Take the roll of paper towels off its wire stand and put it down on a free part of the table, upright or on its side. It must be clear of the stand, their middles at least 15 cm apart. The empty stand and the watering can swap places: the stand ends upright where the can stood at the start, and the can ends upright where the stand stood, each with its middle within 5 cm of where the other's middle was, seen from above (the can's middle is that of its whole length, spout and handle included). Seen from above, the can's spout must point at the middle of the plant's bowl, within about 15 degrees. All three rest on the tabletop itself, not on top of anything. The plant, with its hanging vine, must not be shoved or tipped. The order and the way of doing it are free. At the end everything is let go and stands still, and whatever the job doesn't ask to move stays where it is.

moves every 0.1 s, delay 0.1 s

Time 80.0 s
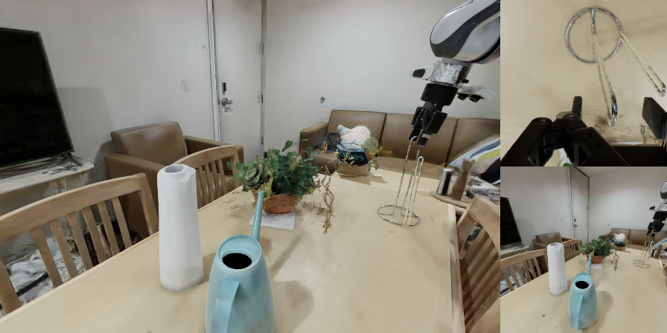C520 R626549430483599505474500403059e646450313

hold
hold
R500490499500500500505
R500479497500500500506
R501463494500500500513
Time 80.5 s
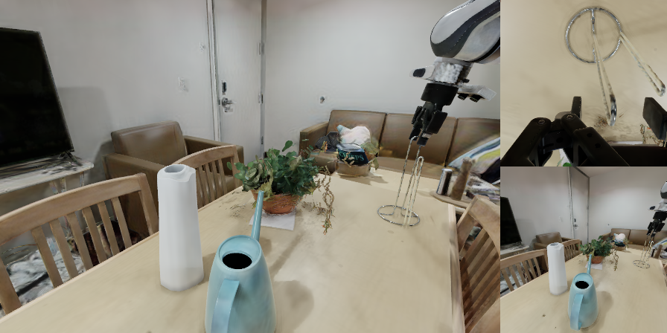C520 R626548431483598505474501403064e647449312

R501451490499500500510
R502443487498500500517
R503440486498501500510
R503457490497501499508
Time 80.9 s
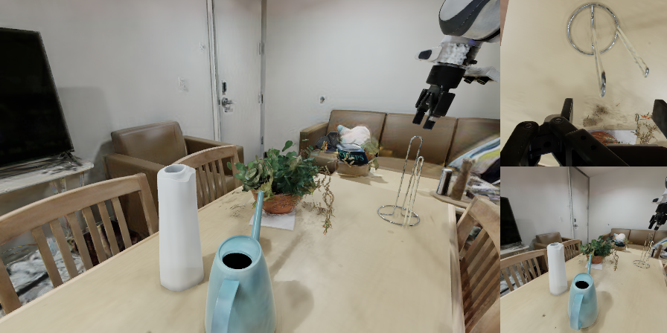C520 R626535429483598506475502403079e647445308

R503476494497502499500
R503493498497502499500
R503502500497502499500
R502504501497502499500
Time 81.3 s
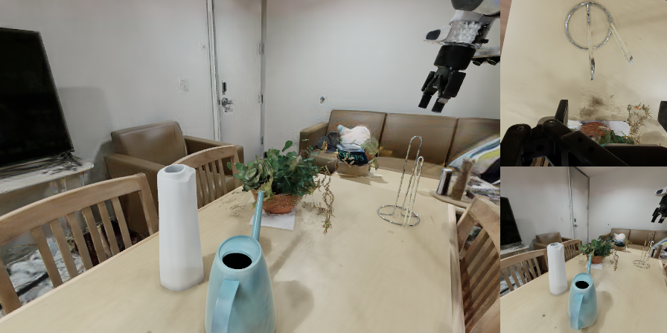C520 R626526426482598506476502403083e647442304

R502503501497502499500
R502503503498502499500
R501501504
R501500504
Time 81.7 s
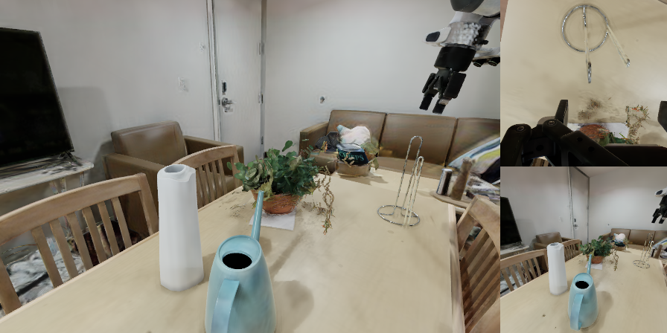C520 R627527426483598505474500403083e647442305

R500499503
R500499502
hold
hold
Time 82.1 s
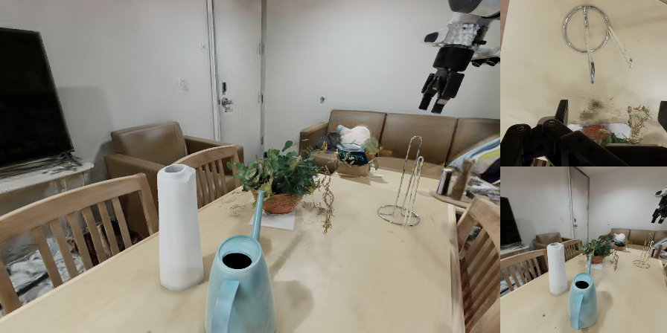C520 R627527427483598504474500404083e647443306

hold
hold
hold
hold
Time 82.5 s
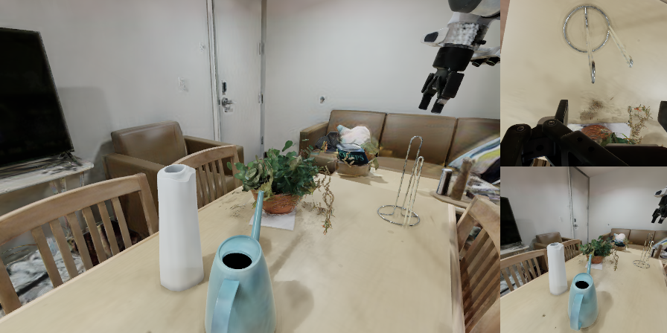C520 R627527427483598504474500404083e647443306

hold
hold
hold
hold
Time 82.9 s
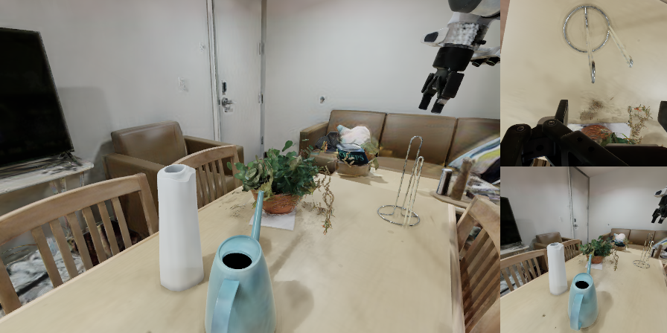C520 R627527427483598504474500404083e647443306

hold
hold
hold
hold
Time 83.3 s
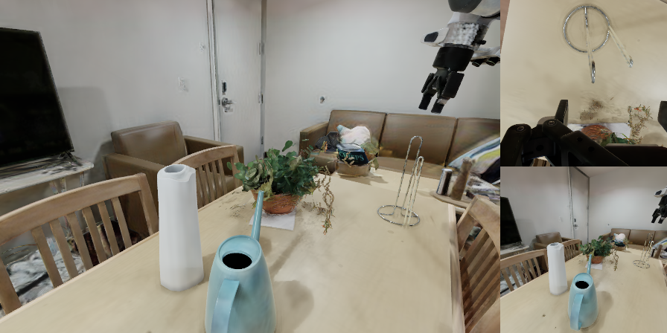C520 R627527427483598504474500404083e647443306

done
